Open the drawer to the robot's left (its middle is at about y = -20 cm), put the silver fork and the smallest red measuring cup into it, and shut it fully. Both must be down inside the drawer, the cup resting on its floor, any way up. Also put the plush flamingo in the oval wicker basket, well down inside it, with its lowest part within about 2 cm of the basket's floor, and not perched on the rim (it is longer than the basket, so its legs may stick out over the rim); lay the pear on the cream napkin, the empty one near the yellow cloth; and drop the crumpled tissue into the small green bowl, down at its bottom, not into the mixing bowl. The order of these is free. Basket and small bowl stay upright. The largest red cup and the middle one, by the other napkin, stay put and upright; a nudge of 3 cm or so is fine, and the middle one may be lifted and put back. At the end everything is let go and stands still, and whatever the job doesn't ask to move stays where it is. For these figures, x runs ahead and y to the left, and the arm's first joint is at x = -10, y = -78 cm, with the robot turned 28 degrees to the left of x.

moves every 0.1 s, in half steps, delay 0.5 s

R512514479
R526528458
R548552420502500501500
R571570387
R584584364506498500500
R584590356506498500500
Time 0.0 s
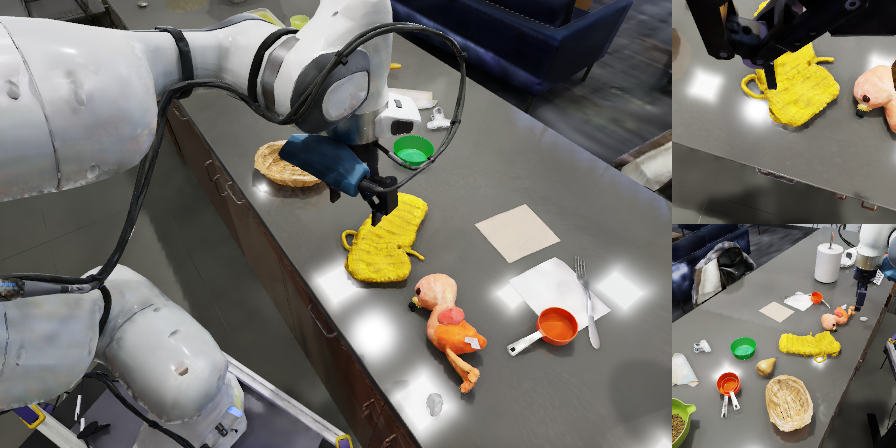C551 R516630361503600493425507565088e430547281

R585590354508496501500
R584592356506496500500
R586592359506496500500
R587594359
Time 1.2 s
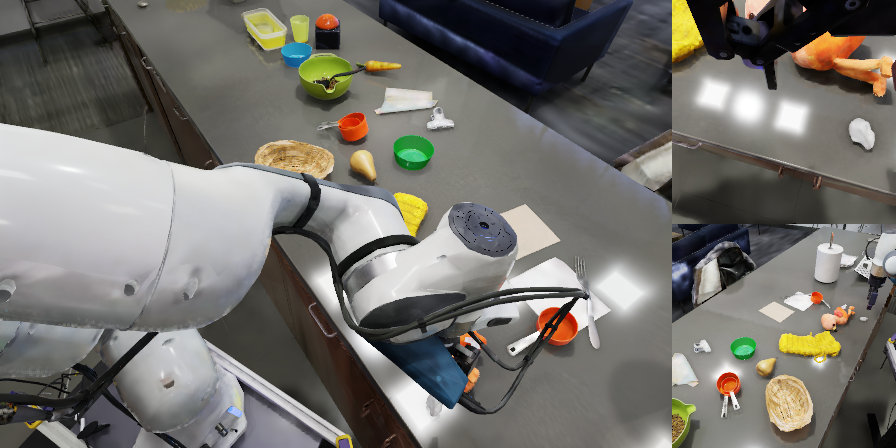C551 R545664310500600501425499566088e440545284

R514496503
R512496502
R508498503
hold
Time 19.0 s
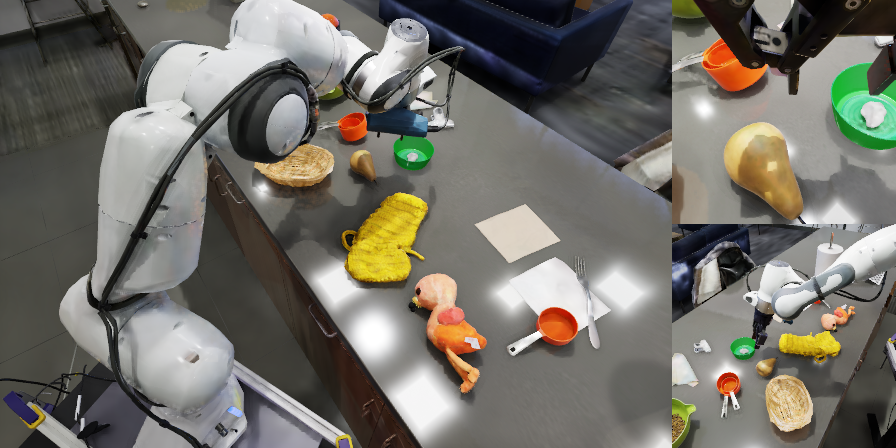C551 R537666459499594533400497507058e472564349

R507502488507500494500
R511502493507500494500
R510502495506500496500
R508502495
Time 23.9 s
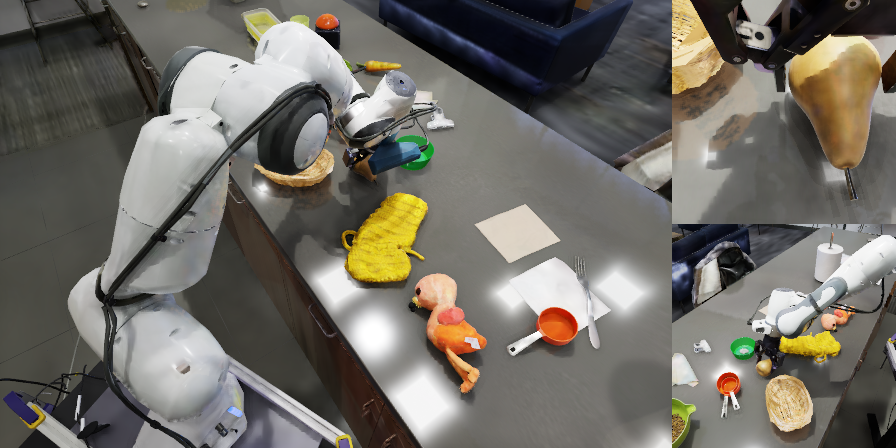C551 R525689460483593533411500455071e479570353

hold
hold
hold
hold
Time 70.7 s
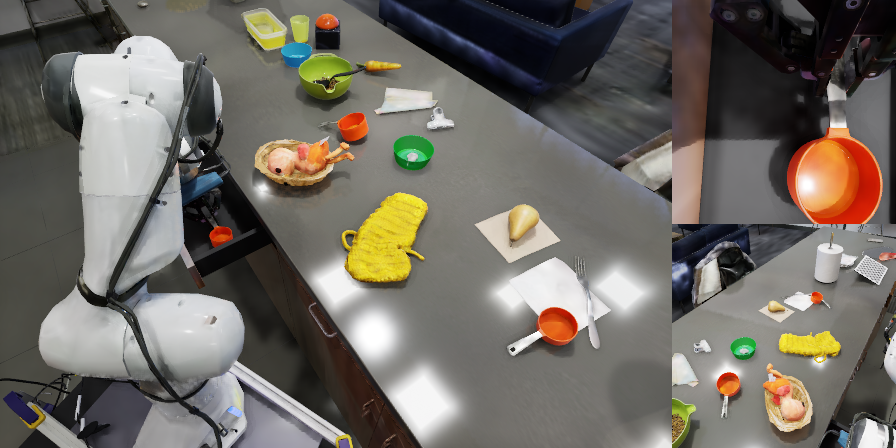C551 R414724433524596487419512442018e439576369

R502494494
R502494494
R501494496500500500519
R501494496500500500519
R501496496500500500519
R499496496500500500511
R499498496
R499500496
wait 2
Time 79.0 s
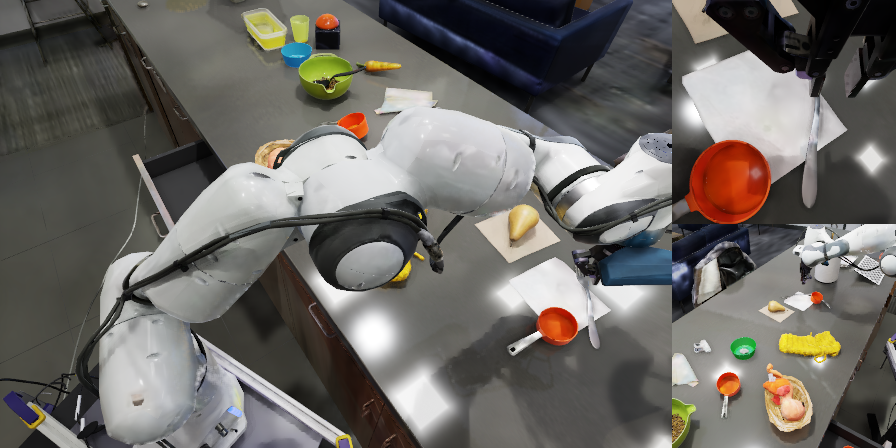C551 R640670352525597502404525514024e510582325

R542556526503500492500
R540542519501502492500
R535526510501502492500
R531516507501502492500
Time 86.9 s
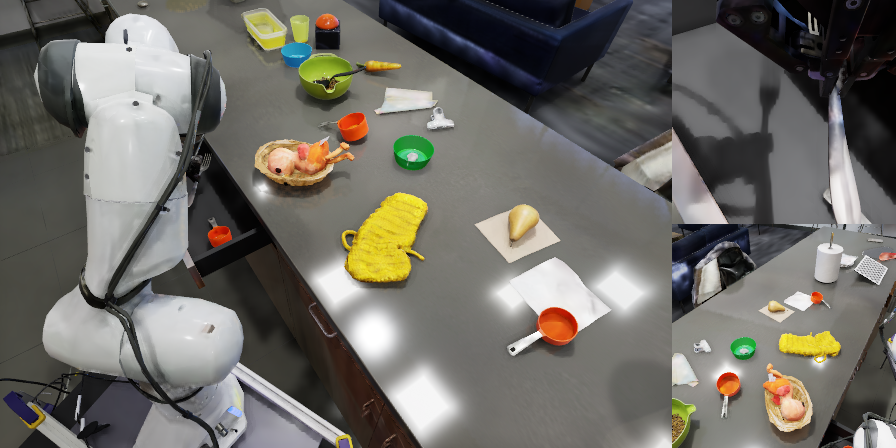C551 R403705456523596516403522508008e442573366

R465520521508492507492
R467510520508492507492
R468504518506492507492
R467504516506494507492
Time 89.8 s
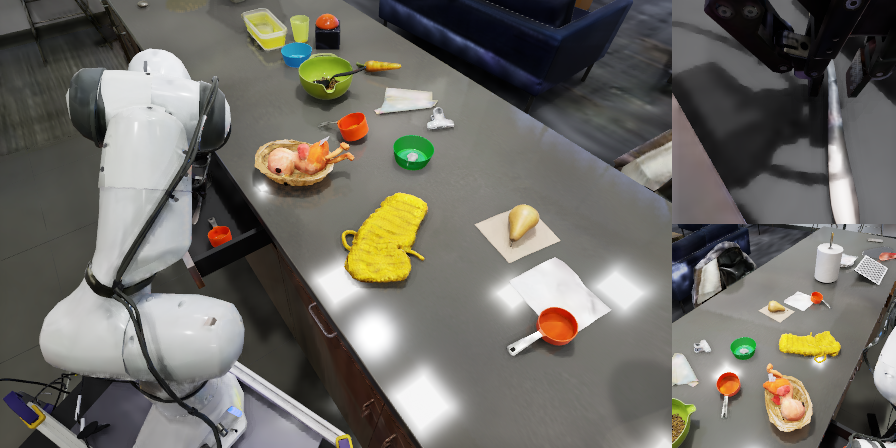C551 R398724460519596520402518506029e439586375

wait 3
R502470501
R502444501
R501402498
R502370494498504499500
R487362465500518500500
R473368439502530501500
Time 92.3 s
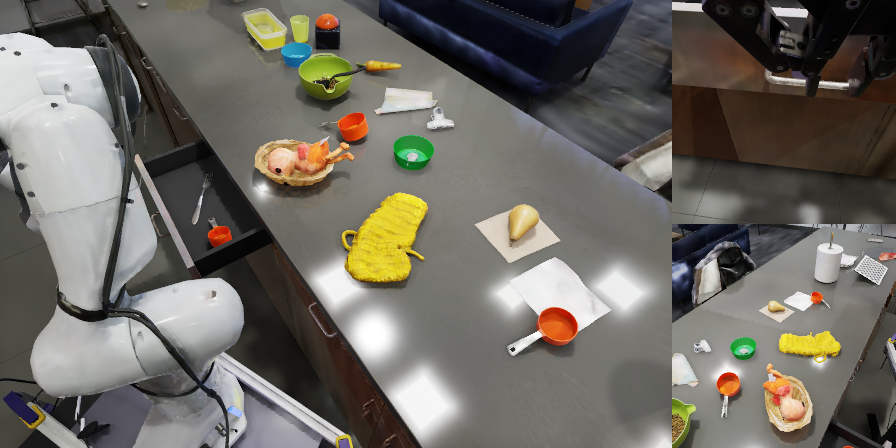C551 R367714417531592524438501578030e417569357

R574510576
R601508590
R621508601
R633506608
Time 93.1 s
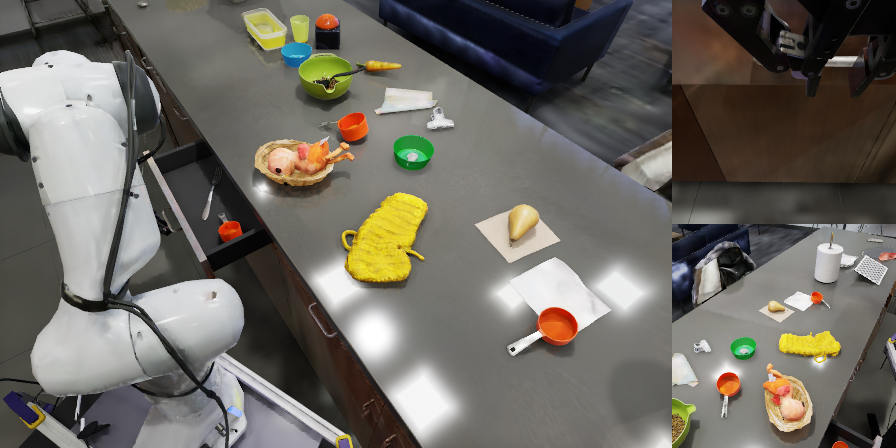C551 R383726430534591523445499584030e419577365

R592510587
R569512574
R546514560
R529516549
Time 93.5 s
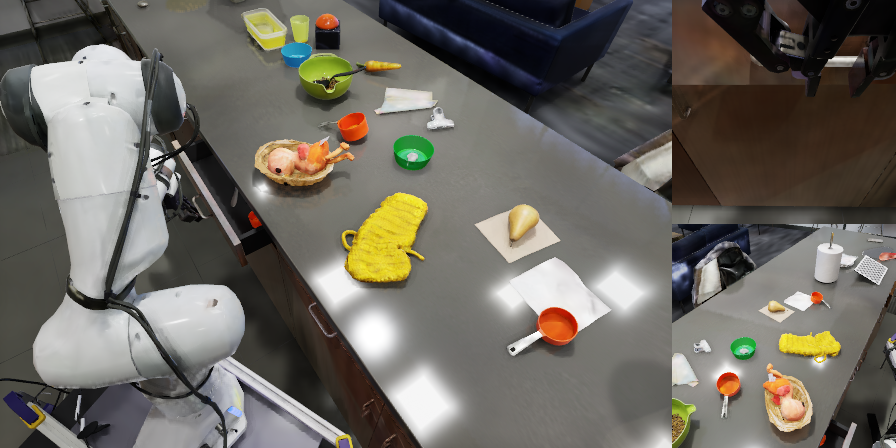C551 R403725443534591523445499584030e427577368

R523518542
R522520540
R515520535
R510518531
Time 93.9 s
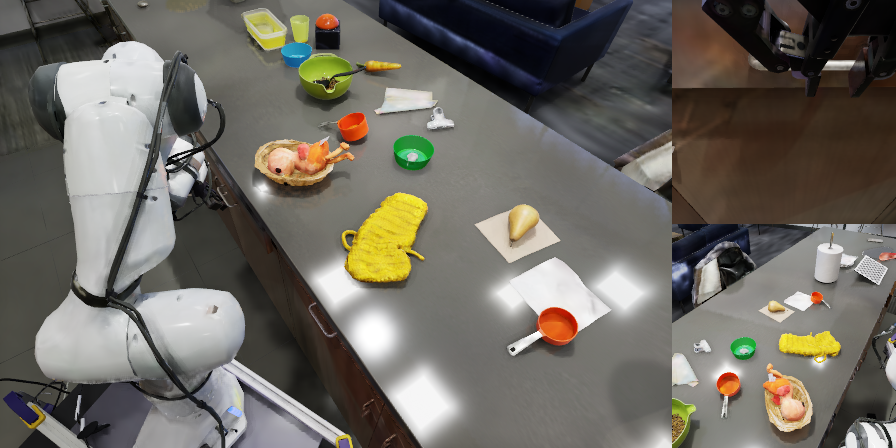C551 R419724453535591523446499584030e433578370

R507516528
R504516525
R502514524
R503514522
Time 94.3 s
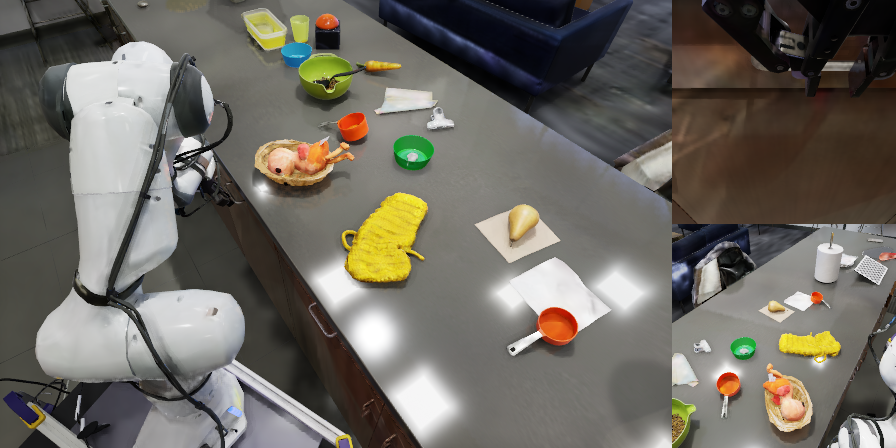C551 R423724456535591523445499584030e435579371

R503510516
R504504512
R504498506
R503494503
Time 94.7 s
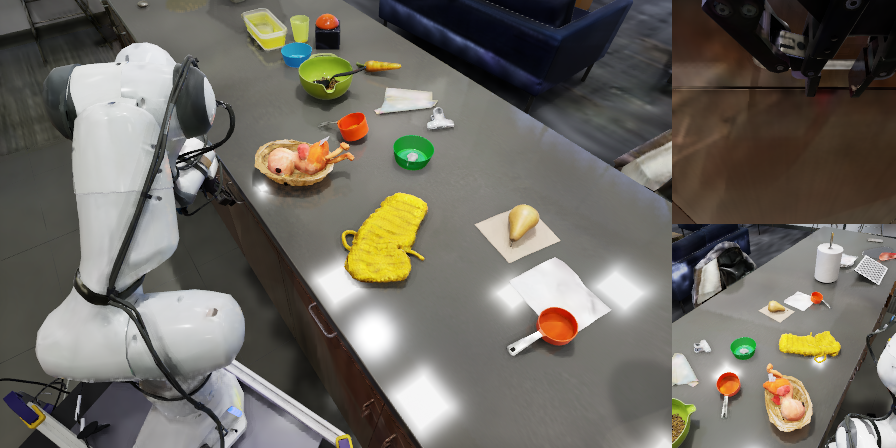C551 R423725457534591523445500583030e436580372

R504492501
R504492499
R504492499
R504492499
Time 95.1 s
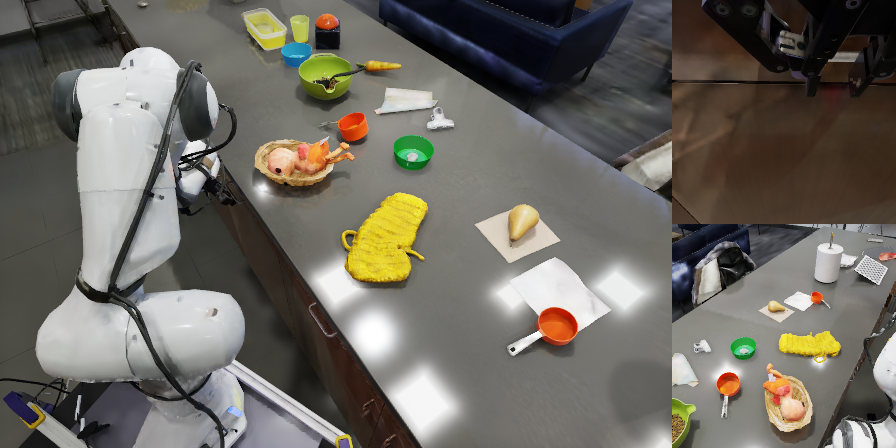C551 R423727459534591523444500583030e436583373

R504492499
R504492499
R504492499
R504492499
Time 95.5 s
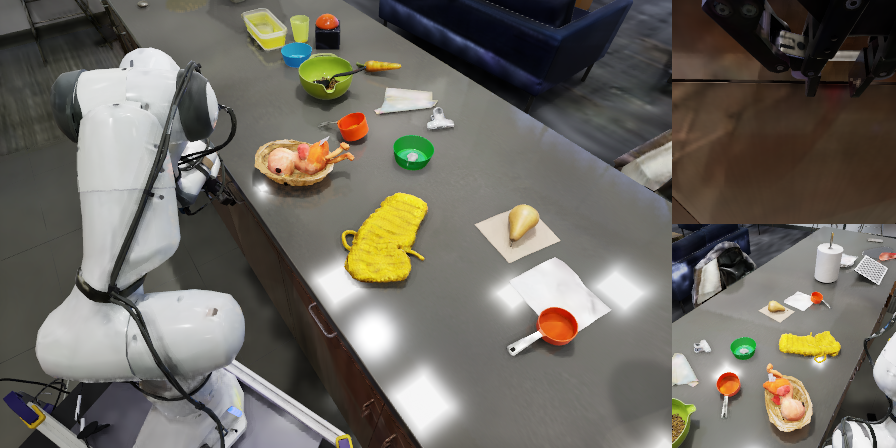C551 R423728459534591523444500583030e435583373

R487484489501502498540
R468474476501502498540
R452448463501502498540
R439430446501502498540
R445396441498504499537
R454372439496504501528
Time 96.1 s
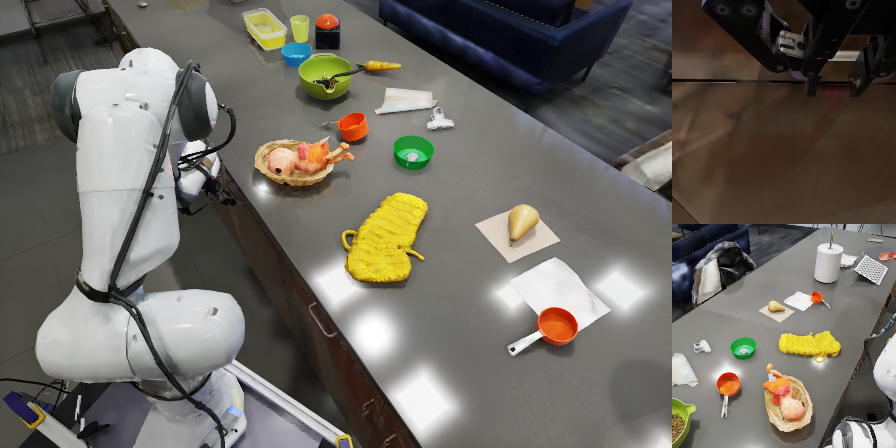C551 R423727459534591523444500583031e435583373

R466354441495504502519
R476344442493500502510
R483356443493500502500
R486370444493500502500
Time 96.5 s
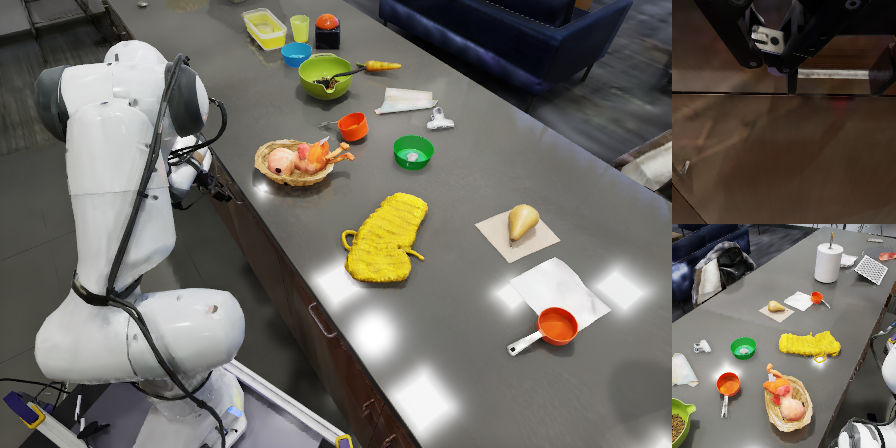C551 R419720460535590526443499582065e433578370

R488406447493500502500
R488436451493498502500
R489476455491498501500
R489504460491498501500
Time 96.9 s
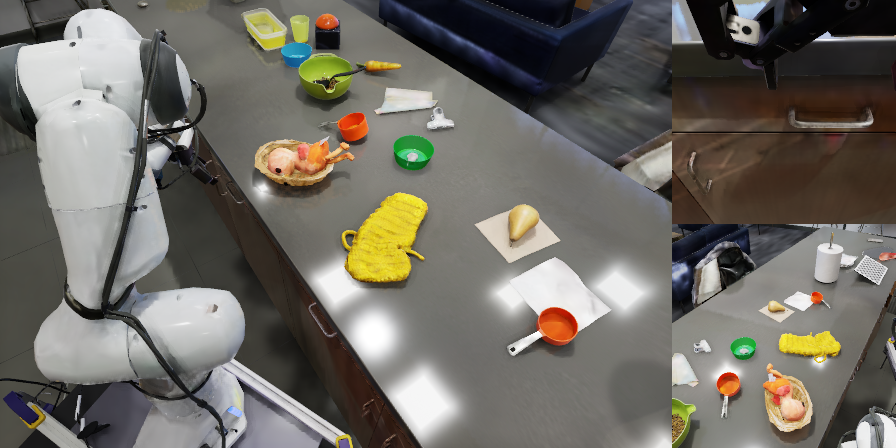C551 R414696459536590526444498583088e433566359

R488522464491500501500
R486528467492500504500
R486526469492500504500
R484524473492500504500
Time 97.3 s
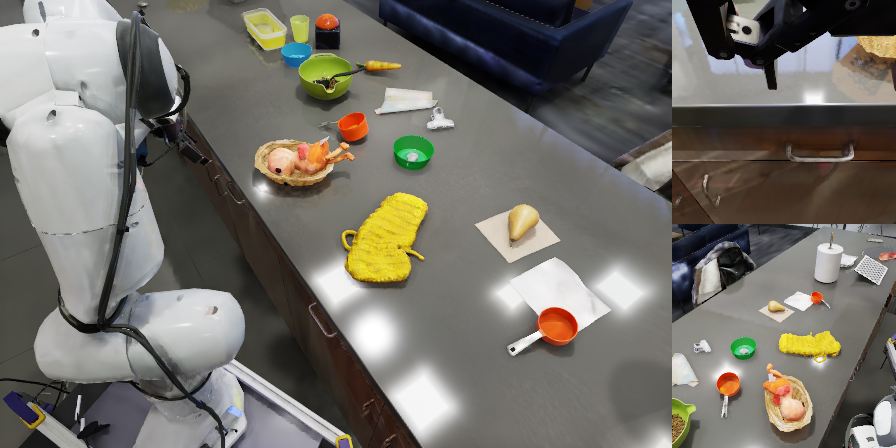C551 R414677457536589527445497583088e435557349

R487520478
R490514486
R496508494
R500504500
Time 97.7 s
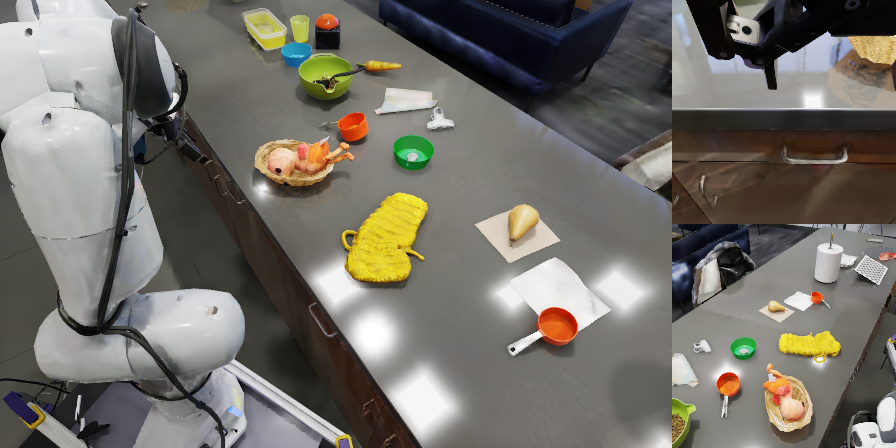C551 R414676455536590526444498583088e435556347

R501502504
R501502504
R499502504
R499502504
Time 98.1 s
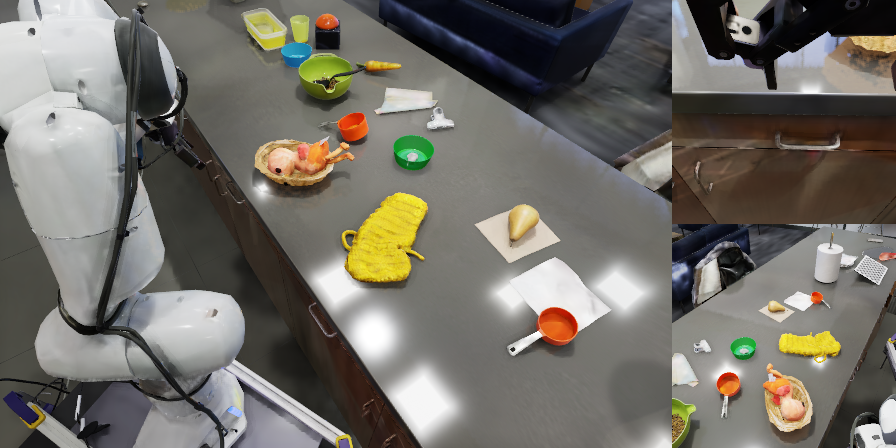C551 R413679452535591523444500583088e436556347

R499500504
R498500506
R498498506
R498498506
R499500504
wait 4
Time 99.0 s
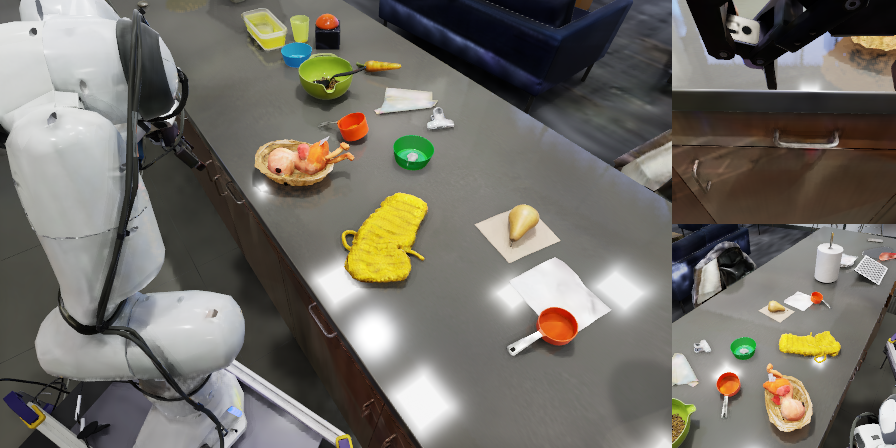C551 R413679451535591523444500583088e436556347

hold
hold
hold
hold
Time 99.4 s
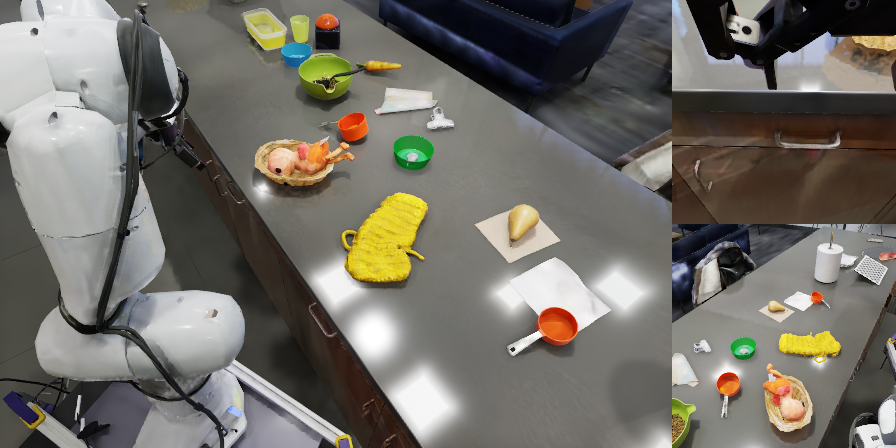C551 R413679452535591523444500583088e436556347

hold
hold
hold
hold
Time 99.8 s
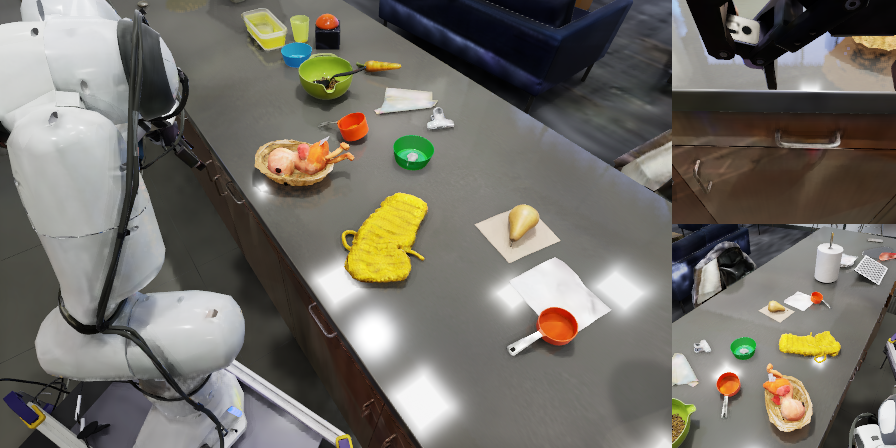C551 R413679452535591523444500583088e436556347

hold
hold
hold
hold
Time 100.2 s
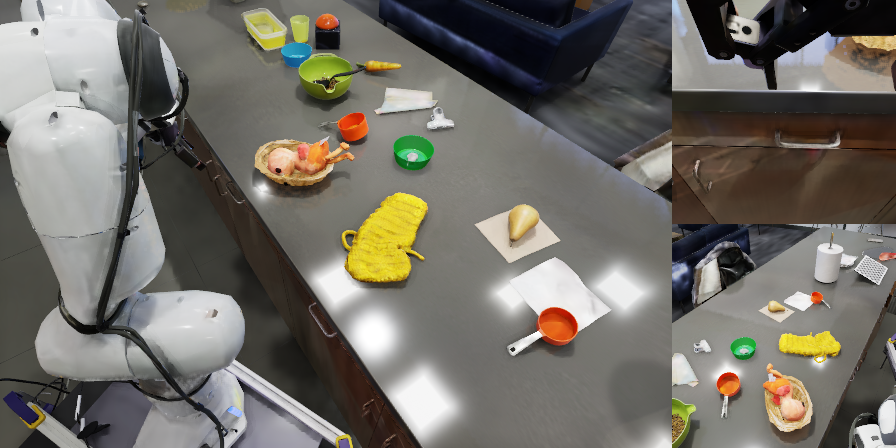C551 R413679452535591523444500583088e436556347

done
